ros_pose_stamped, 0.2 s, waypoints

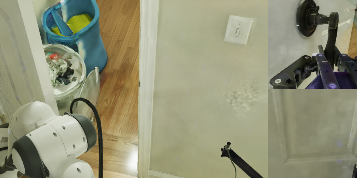R 387 315 92, 36 -34 -87, -66 56 -50, 21. Camera -355 -215 1538, 62 12 -77, 19 -98 0
pose: {position: {x: 0.3874, y: 0.3146, z: 0.0922}, orientation: {x: -0.402, y: 0.879, z: -0.238, w: 0.099}}
gripper: {position: 0.0205}

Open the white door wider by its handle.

pose: {position: {x: 0.4426, y: 0.2645, z: 0.0951}, orientation: {x: -0.448, y: 0.855, z: -0.230, w: 0.119}}
gripper: {position: 0.0000}
